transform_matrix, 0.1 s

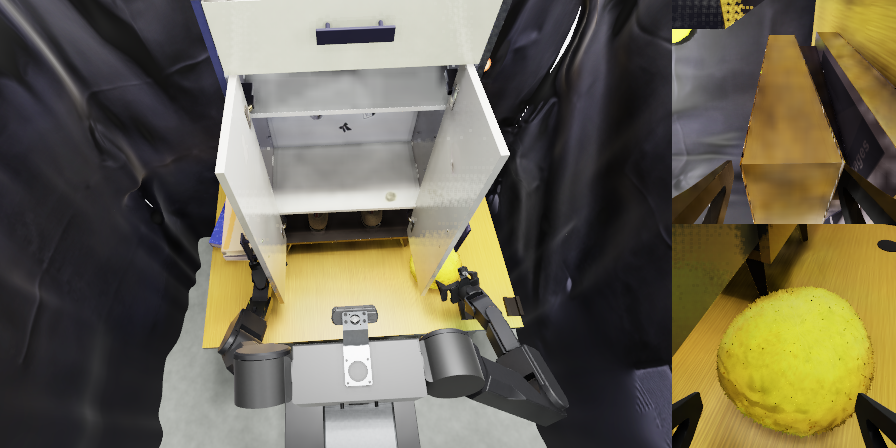R 354 -379 154, 79 28 -55, 34 -94 0, 99. L 539 338 98, 98 18 -3, -3 0 -100, 67. Camera -107 35 1449, 48 -1 -88, -5 -100 -2
right matrix: 0.518 0.336 0.787 0.354 0.184 -0.942 0.281 -0.379 0.835 -0.001 -0.550 0.154; gripper: 0.099
left matrix: 0.179 -0.034 0.983 0.539 -0.984 0.000 0.179 0.338 -0.006 -0.999 -0.034 0.098; gripper: 0.067

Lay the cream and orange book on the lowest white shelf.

right gripper: 0.100
left matrix: 0.204 -0.043 0.978 0.556 -0.979 -0.001 0.204 0.350 -0.008 -0.999 -0.042 0.095; gripper: 0.068
